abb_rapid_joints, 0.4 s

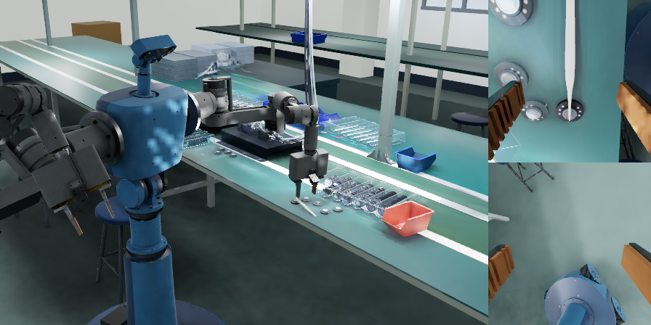R joints -120 5 115 -80 113 62, 318 -485 303, 49 3 -87, -54 -77 -33, 68. L joints -8 40 -94 -93 96 -14, 402 398 69, -7 4 -100, -51 -86 0, 59. Base. Camera 1140 -1194 815, -50 80 -34, 85 53 0
T_ROB_R: MoveAbsJ [-119.8,5.2,114.8,-79.6,112.9,61.6], vmax, fine, tool0;
T_ROB_R: g_MoveTo 68.0;
T_ROB_L: MoveAbsJ [-8.4,40.2,-94.4,-92.7,96.4,-13.7], vmax, fine, tool0;
T_ROB_L: g_MoveTo 58.8;
Set_base [0.0,0.0,0.0];

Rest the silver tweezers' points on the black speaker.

T_ROB_L: MoveAbsJ [-8.8,40.2,-94.4,-93.0,96.7,-13.7], vmax, fine, tool0;
T_ROB_L: g_MoveTo 59.6;
